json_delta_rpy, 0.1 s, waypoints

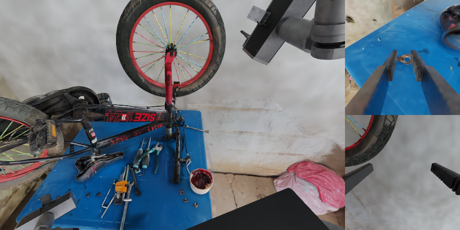R 583 -424 681, 94 -33 0, -12 -32 94, 92. L 598 342 41, 74 26 -62, 32 -95 -1, 21. Base. Head -19 38. Camera 135 -19 748, 74 -26 -62, -32 -95 0

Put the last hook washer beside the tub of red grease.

{"right": {"position": {"x": 0.0, "y": 0.1, "z": -0.1}, "rotation": {"roll": 0.3, "pitch": -0.3, "yaw": -0.1}}, "left": {"position": {"x": -14.6, "y": -41.2, "z": 9.0}, "rotation": {"roll": 0.0, "pitch": -0.2, "yaw": -7.4}, "grip": 0.19}, "base": {"forward": 0.0, "left": 0.0, "turn_left": -0.1}, "head": {"pan": 0.1, "tilt": -0.2}}
